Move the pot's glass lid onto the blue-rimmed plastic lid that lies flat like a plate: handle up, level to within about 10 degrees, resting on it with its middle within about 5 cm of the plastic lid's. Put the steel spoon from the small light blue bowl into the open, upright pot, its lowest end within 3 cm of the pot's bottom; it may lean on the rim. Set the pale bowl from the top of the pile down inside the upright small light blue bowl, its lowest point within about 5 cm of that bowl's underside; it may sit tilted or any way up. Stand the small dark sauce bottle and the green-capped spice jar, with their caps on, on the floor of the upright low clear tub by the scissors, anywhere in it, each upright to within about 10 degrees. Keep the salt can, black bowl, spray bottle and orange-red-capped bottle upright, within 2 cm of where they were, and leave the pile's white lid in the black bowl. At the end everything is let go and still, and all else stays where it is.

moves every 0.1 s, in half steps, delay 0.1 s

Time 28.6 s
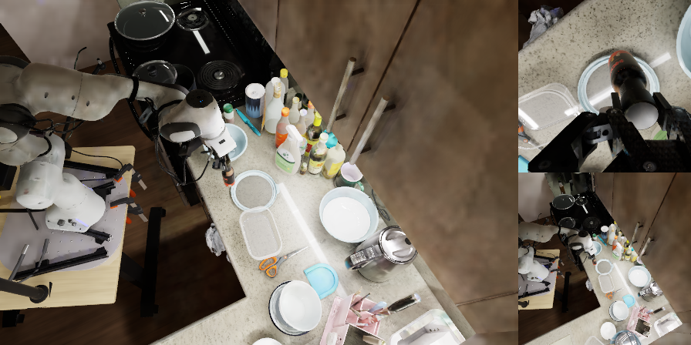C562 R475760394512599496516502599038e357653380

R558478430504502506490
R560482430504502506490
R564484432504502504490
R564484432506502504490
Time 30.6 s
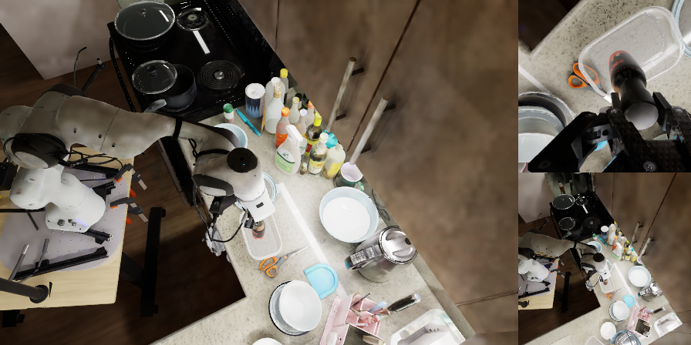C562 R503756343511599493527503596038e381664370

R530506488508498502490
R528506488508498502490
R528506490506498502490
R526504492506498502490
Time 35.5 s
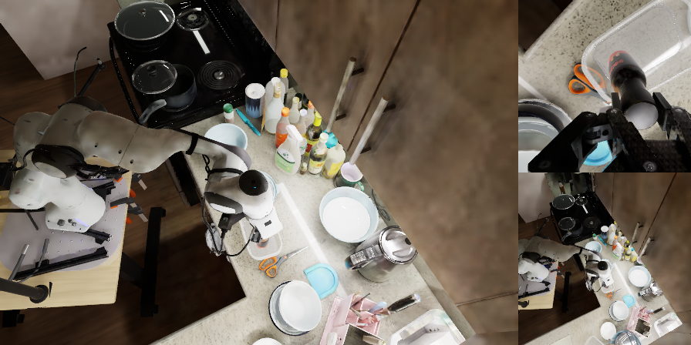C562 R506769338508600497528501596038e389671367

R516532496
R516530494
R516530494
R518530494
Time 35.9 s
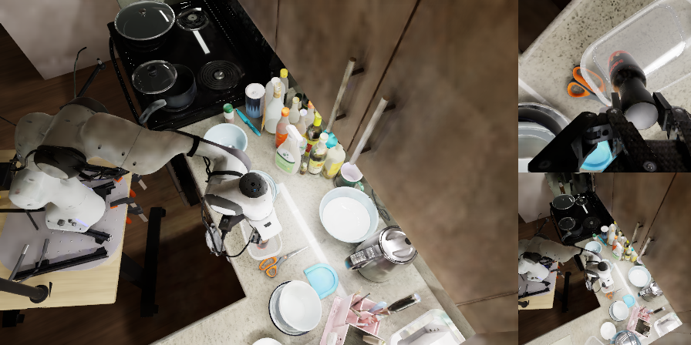C562 R506772338508600497528501596038e390672367

R518528496
R518528496
R516528496
R516522496
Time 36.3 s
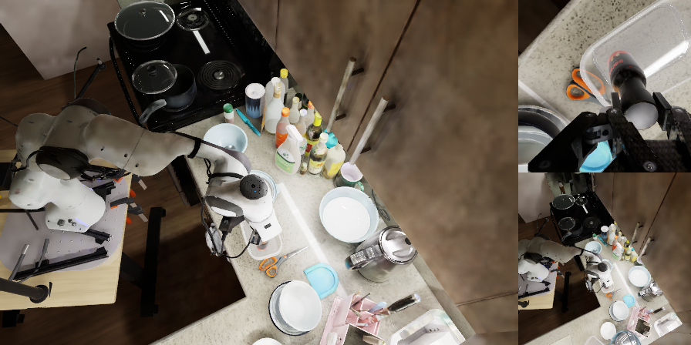C562 R506775338508600497528501596038e390673367

R516518496
R516514496
R518512496
R516510496
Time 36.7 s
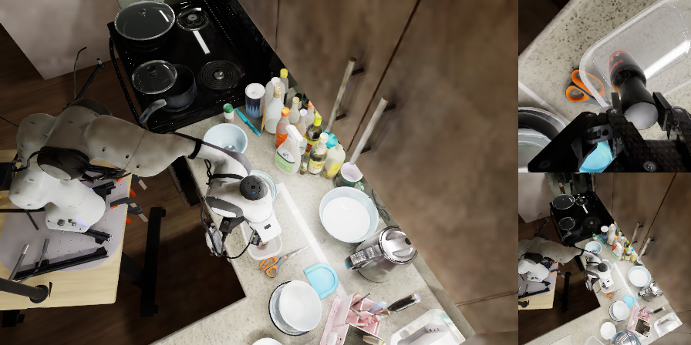C562 R507776338508600497528501596038e391673367

R514510496
R512508498
R510504498
R508500498
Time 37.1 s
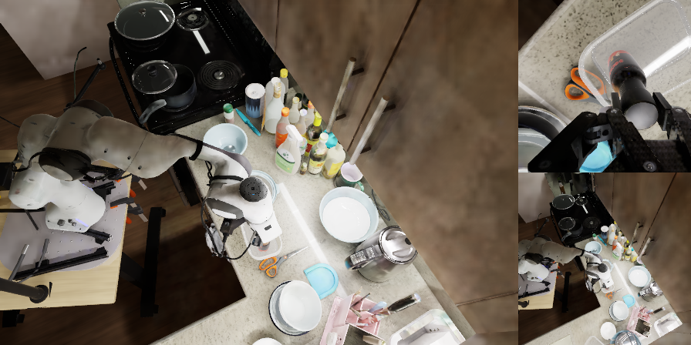C562 R508777338509600497528501596038e391674367

R506500498
R506500500
hold
hold
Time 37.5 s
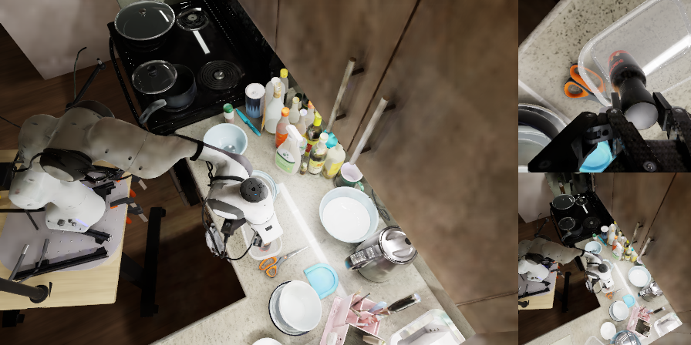C562 R509777338510599497528500596038e392674366

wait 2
R496500500
R496500500
R496500500
R496500500
R496500500
R496500500
R496500500
R496500500
R496500500
R496500500
R496500500500500500532
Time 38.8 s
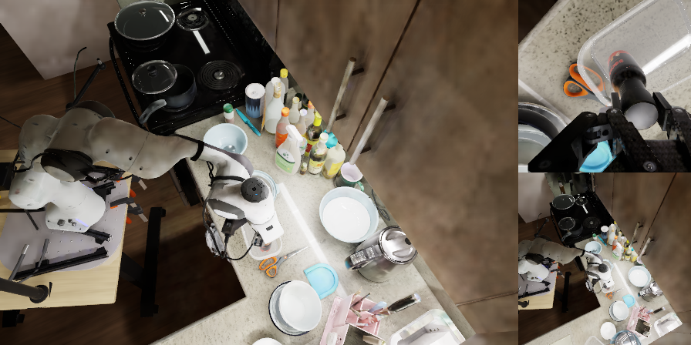C562 R509777338510599497527500596038e392674366

R496500500500500500532
R498498500500500500532
R498498500500500500524
R496476502500500500515
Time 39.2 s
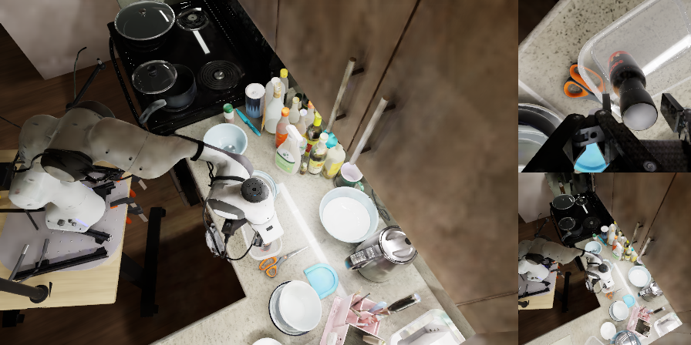C562 R509777338509600497527500596060e392674366

R494454502500500500505
R484434514500496504500
R474424526498494506500
R460438548498492508500
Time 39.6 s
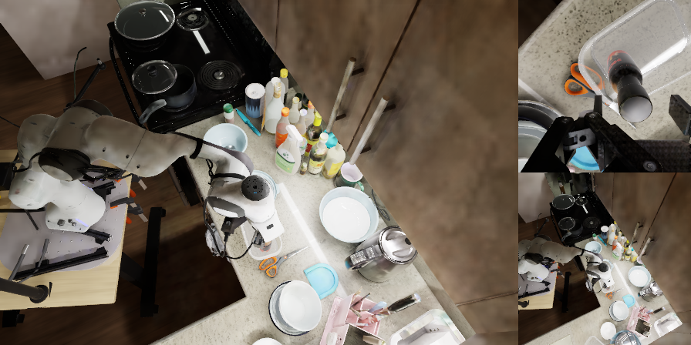C562 R508772338508600498527500596070e391673367

R448456566498492508500
R440476578496492506500
R430490580496494506500
R422494580494496506500
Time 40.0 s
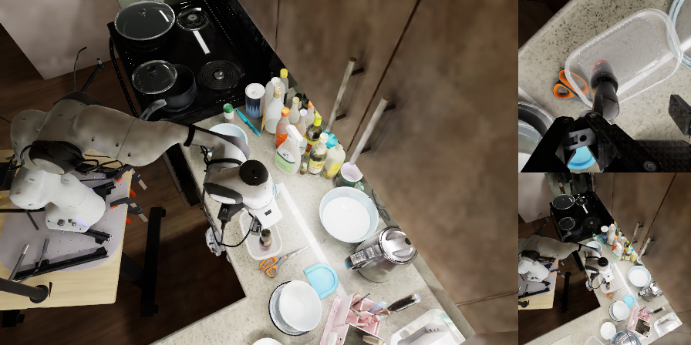C562 R503765349505600500522499598070e385668370

R420494578494498506500
R420492576492498506500
R420492576492498506500
R418492574492496506500
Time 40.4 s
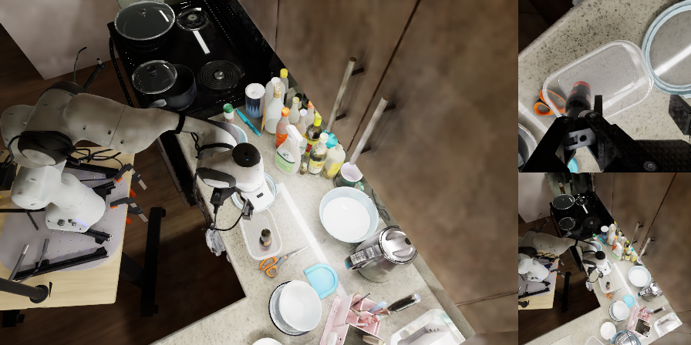C562 R495764362501600500518499598070e380663373

R418492574492496506500
R418490572492496506500
R420490572492498506500
R422490572492498506500
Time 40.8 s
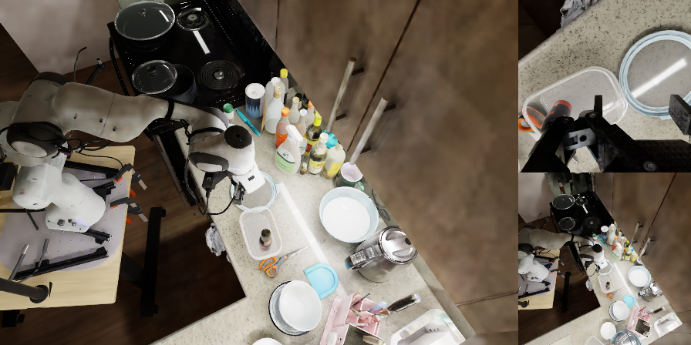C562 R486763375497600500514500599070e374660376

R422492570492498506500
R424492570492496504500
R424494568492496504500
R424492568492496504500
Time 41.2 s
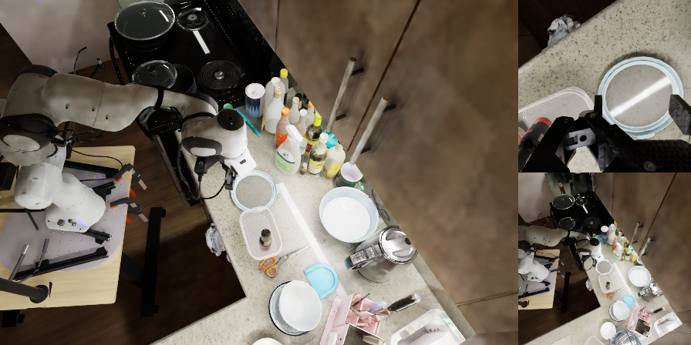C562 R477762387494600500511501599070e368657379

R424492568492498504500
R426492566492498504500
R428492566494498504500
R428494566494498504500
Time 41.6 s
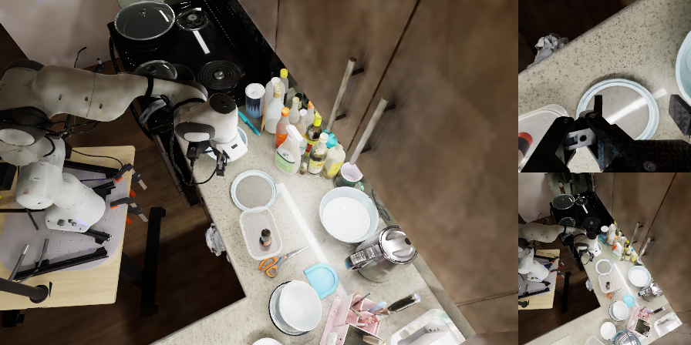C562 R468761399490599499507501600070e364655381

R428494566494498504500
R428494570494498504500
R428494570494498504500
R430494572496498504500
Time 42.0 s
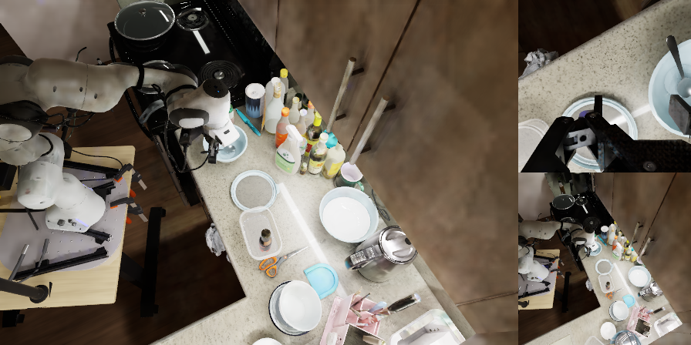C562 R460760411486599498503503600070e360654383

R430494572496498504500
R430494572498498504500
R430494572498500504500
R432494572498500506500
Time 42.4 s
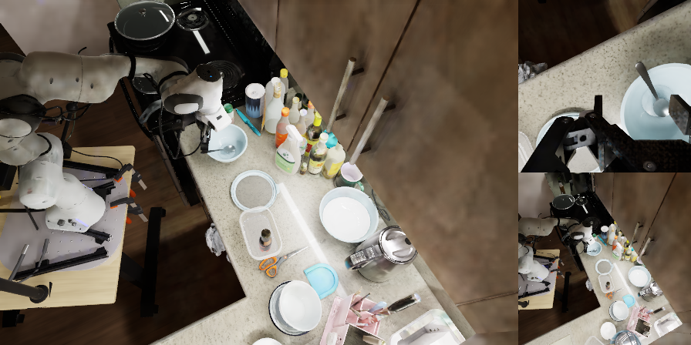C562 R452760422483599497500503600070e357653384

R432494572498500506500
R434494574498500504500
R434494574498500504500
R434494574498500504500
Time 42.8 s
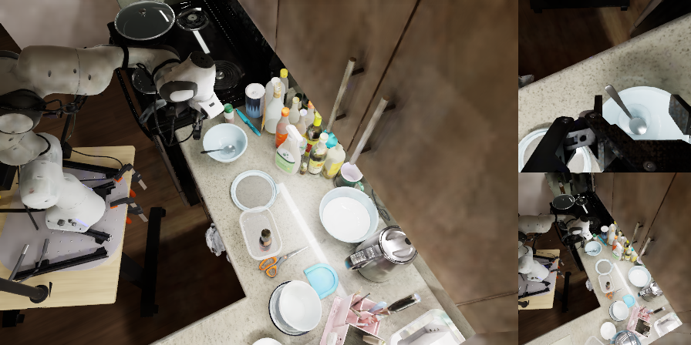C562 R444759434480598496496503600070e355653386

R436494572498500504500
R438492572498500504500
R440492574496500504500
R440490574496500506500
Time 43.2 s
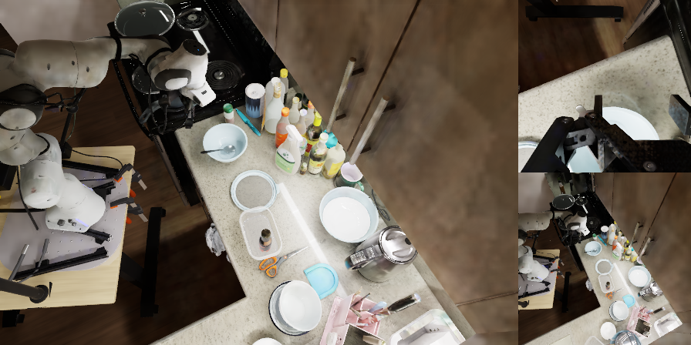C562 R434758446477597496493503600070e354653388

R442490578498500506500
R446492580498500506500
R448494580498500506500
R450498582498498506500
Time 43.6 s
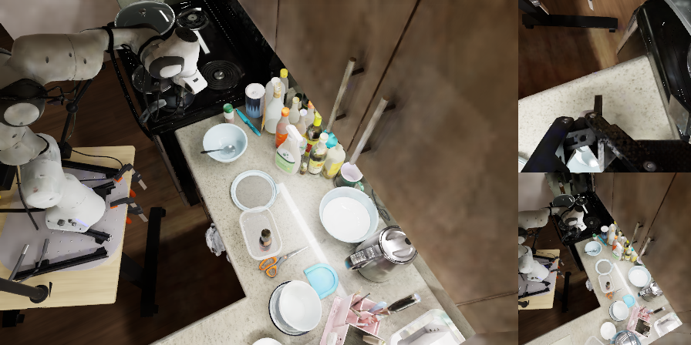C562 R425756457474596495489503599070e353653390

R452500584498498506500
R452500584496500508500
R452500586496500508500
R452500586496500508500
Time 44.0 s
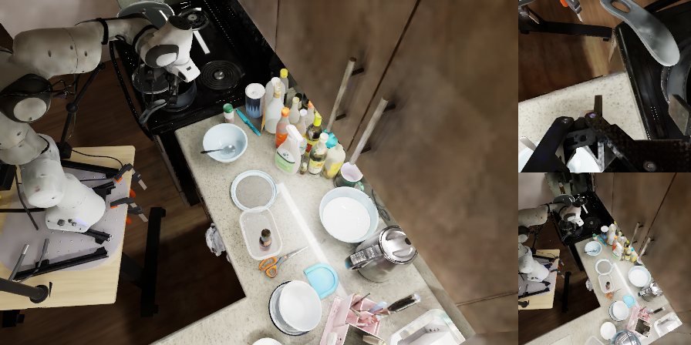C562 R415755470470595493485502599070e354654393

R452500588498500508500
R452500588498500508500
R452500588498500508500
R452500588496500508500
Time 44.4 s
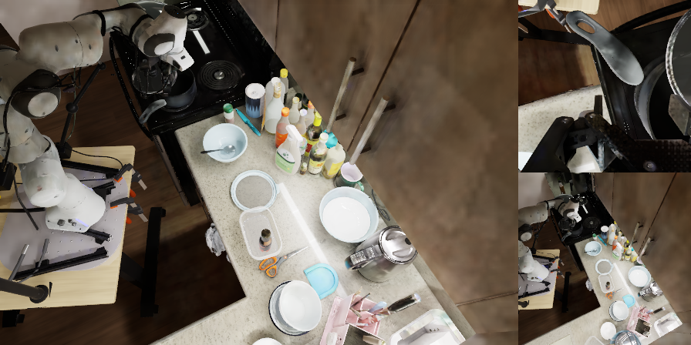C562 R408754481467594493481501598070e357655397

R452500588496500508500
R452500590496500508500
R452500590496500508500
R452502588496500506500
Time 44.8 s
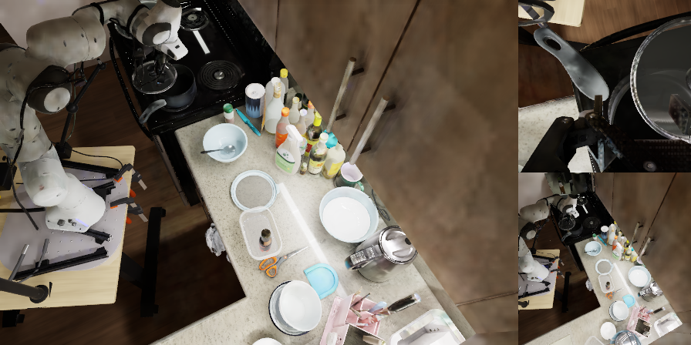C562 R399753494464593491477500597070e360658402

R456502584496500506500
R470504562496502504500
R476504554496504504500
R482504548496504504500
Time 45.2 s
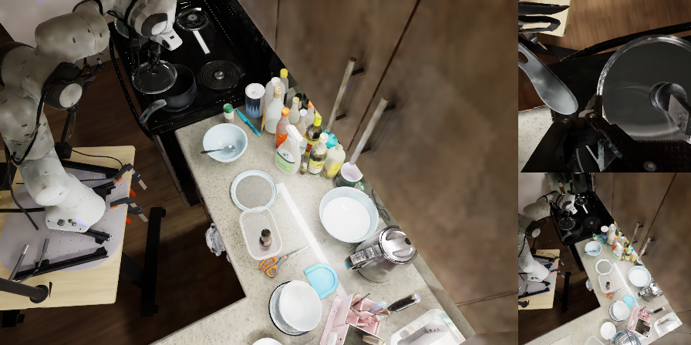C562 R392753504461592490475499597070e363661407

R486504538496504502500
R484506538496504502500
R484506534496504500500
R486506532494504500500
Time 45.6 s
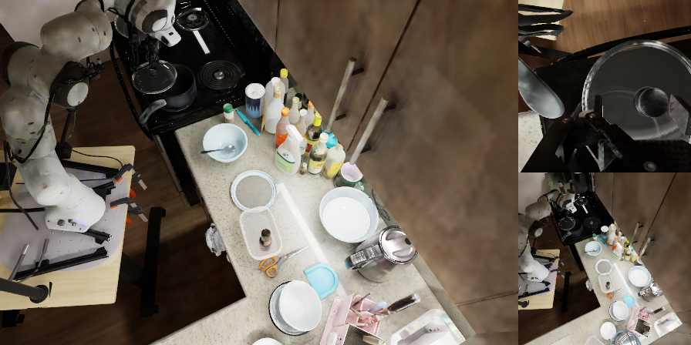C562 R390752508460591490474499597070e365663410

R488506528494504500500
R490506526494504500500
R492508526496504500500
R492508524496504498500
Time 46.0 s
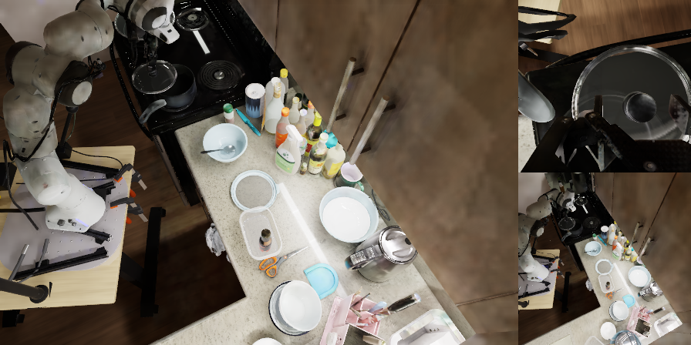C562 R388752511458590490473498596070e366665411

R490508524494504498500
R492508520494504498500
R496508516494504498500
R500510510494504498500
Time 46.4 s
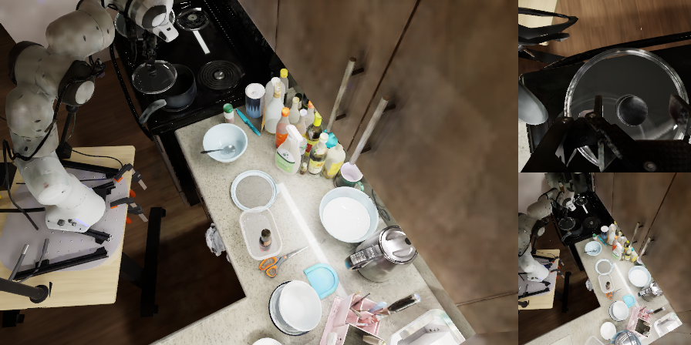C562 R386752513458590490473498596070e366666413

R502510508494506496500
R502510506494506496500
R502508506494506496500
R504508504496504496500
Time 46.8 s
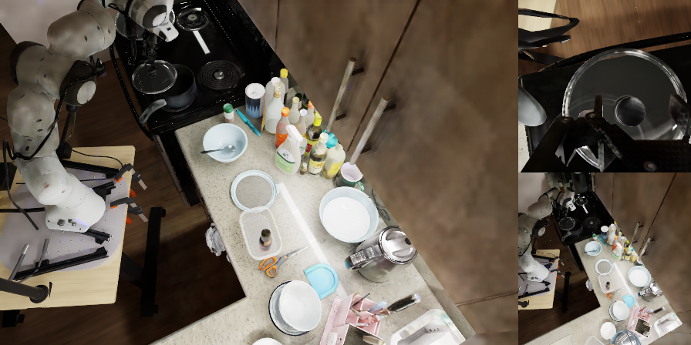C562 R386752514457590490474499597070e367666413

R504508502
R506506500
R506502500
R504500500
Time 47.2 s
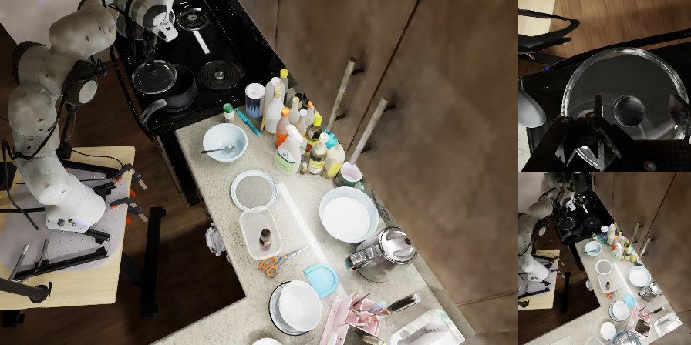C562 R386753514458590489475501597070e367667414

hold
hold
hold
hold
R518504504
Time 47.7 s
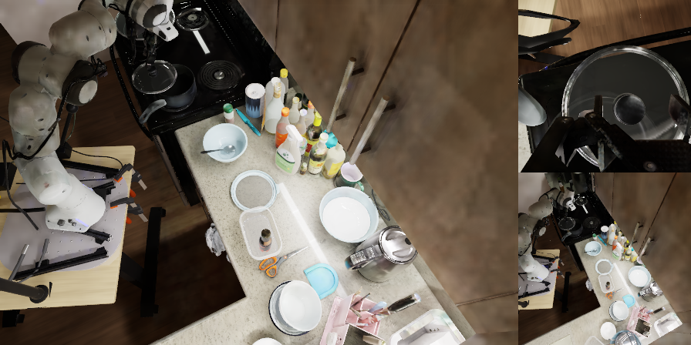C562 R387753514459590489475501597070e367667415

R536508512
R536524514
R526542512
R508550508
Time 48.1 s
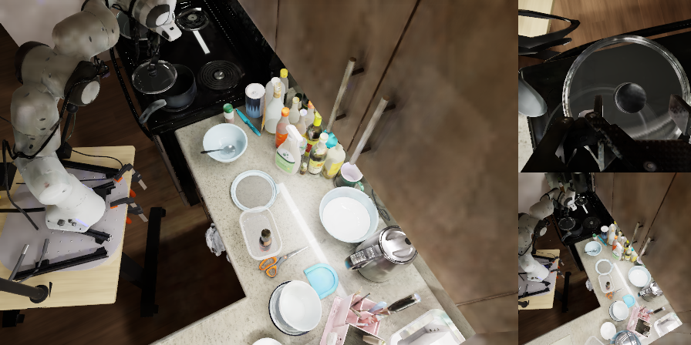C562 R391755515459591489477501597070e369669416

R494550506
R494536508
R492530506
R492526502504498498500
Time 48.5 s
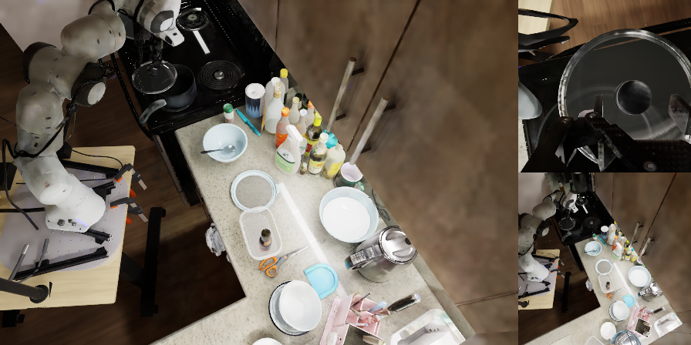C562 R390761516458590487476503597070e370671418

R494524500504498498500
R492526498
R494528498506498498500
R494526496506498498500
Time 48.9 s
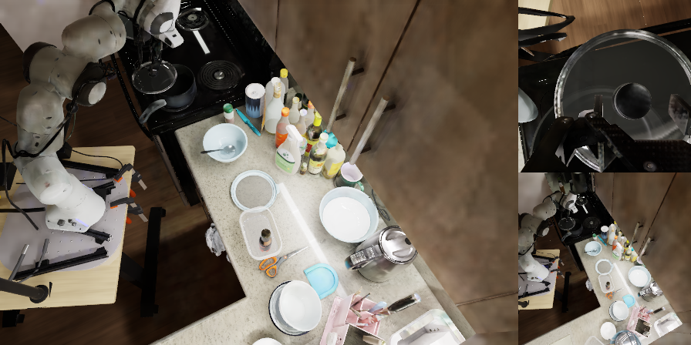C562 R389762516458590487476503597070e371672418

R494526496
R492524496
R494518496
R496514496
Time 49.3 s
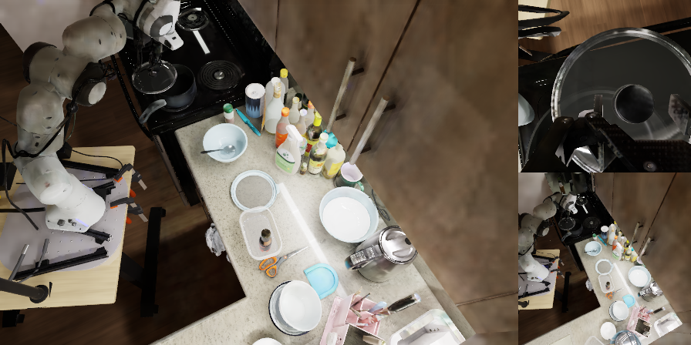C562 R388765516458590487476503597070e370672418

R496510498
R498508498
R498506496
R498500494
